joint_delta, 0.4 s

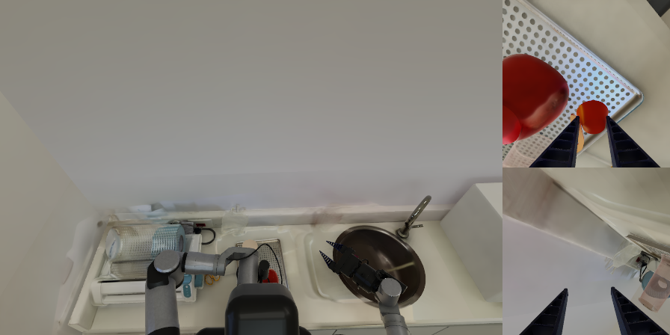R joints 1 -48 -12 -89 -129 49 -26, 450 -317 115, 78 59 -21, -61 62 -50, 50. L joints -90 38 -74 -111 81 87 132, 298 19 52, 2 0 -100, -68 73 -2, 32. Camera -86 -21 1191, 69 1 -72, -2 -100 -3

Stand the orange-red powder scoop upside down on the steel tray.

R504493502497505488513499 L494490492500493506501468
